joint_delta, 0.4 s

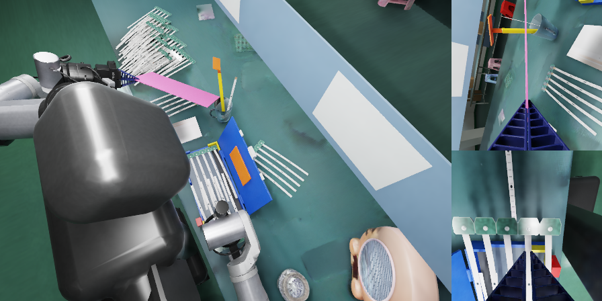R joints -34 -49 58 -139 -47 97 86, 159 -125 89, -4 0 -100, -100 4 4, 9. L joints 73 38 44 -102 158 52 -101, 120 539 272, 89 -12 -45, -46 -34 -82, 3. Camera 142 -192 969, 19 37 -91, 89 -46 0

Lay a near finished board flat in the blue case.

R391647575573504569609491 L500500500500500500500497
